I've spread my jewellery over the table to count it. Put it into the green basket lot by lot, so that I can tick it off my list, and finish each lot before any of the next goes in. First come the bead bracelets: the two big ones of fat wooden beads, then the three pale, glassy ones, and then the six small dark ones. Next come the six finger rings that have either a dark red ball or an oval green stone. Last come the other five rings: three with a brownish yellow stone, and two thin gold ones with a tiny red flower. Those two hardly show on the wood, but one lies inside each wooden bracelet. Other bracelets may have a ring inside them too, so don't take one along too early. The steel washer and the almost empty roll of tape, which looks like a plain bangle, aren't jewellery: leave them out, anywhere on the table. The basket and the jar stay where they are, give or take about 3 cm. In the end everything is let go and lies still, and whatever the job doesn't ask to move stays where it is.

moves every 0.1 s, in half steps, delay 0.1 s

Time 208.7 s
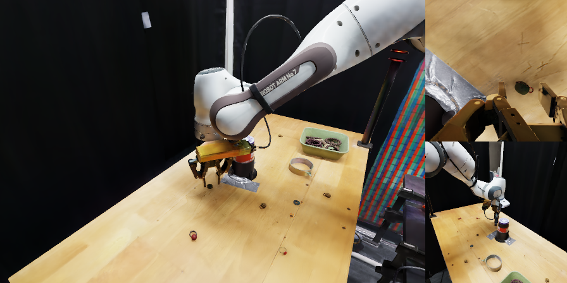C530 R497616382499600498404498471044e600501346

R496522499
R496522499
R498516499
R500508500
hold
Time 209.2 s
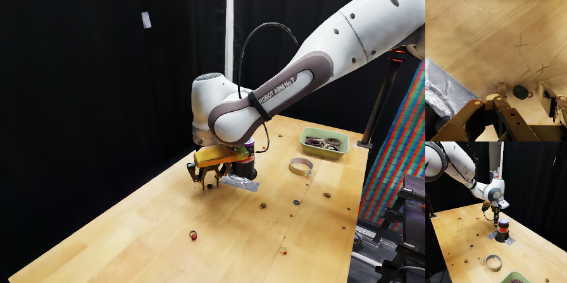C530 R496620381500600499404500471044e599503346

R503494503
R503494503
R504496501
R506498502
R504498499
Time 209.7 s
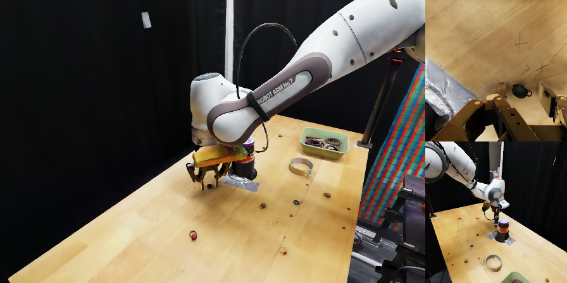C530 R496619382500600500404500472044e599504346

R504498499
R505498497
R505498497
R505498497
R505498497500500500460
R505498497500500500460
R503498497500500500460
R503498499499500502470
R501498498499500502478
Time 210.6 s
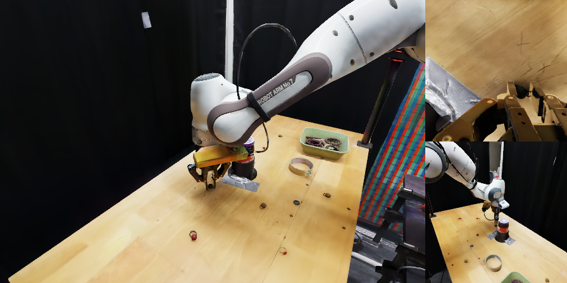C530 R496619382501600499404501472023e599504346

R500498500499500502478
R497498501499500502478
hold
R496502501
R496502501
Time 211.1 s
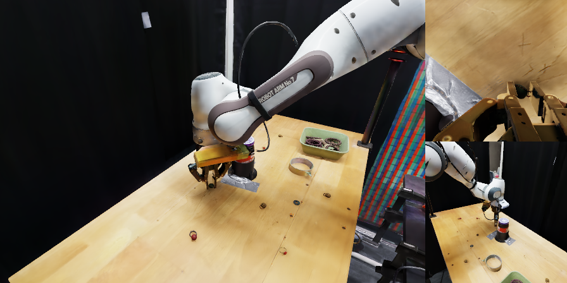C530 R497619382501600500404501472023e599502345

R496502501
R496486501
R496468499
R498432499
R501402498
R526374498
R553358498
